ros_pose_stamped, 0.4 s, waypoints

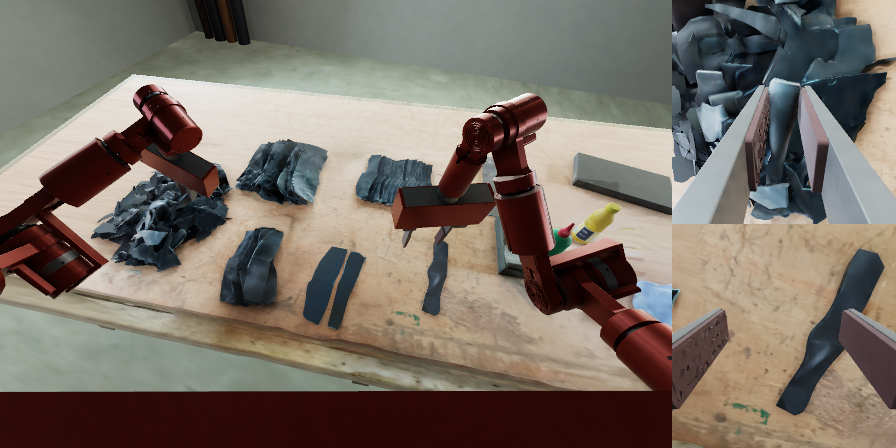R 488 -193 96, 15 0 -99, 7 -100 1, 68. L 624 360 102, 26 26 -93, -34 -88 -34, 16. Base. Head 0 52. Camera 113 -2 616, 63 0 -78, 0 -100 0
right_pose: {position: {x: 0.4879, y: -0.1932, z: 0.0959}, orientation: {x: 0.996, y: 0.037, z: 0.075, w: 0.001}}
right_gripper: {position: 0.0676}
left_pose: {position: {x: 0.6243, y: 0.3598, z: 0.1021}, orientation: {x: -0.963, y: 0.194, z: -0.103, w: 0.157}}
left_gripper: {position: 0.0160}
base: {forward: 0.0000, left: 0.0000, turn_left: 0.000}
head: {pan: 0.000, tilt: 0.901}

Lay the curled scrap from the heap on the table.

right_pose: {position: {x: 0.4880, y: -0.1931, z: 0.0957}, orientation: {x: 0.996, y: 0.037, z: 0.075, w: 0.001}}
right_gripper: {position: 0.0680}
left_pose: {position: {x: 0.6107, y: 0.2826, z: 0.0874}, orientation: {x: -0.911, y: 0.402, z: -0.060, w: 0.066}}
left_gripper: {position: 0.0006}
base: {forward: 0.0000, left: 0.0000, turn_left: 0.001}
head: {pan: 0.000, tilt: 0.899}
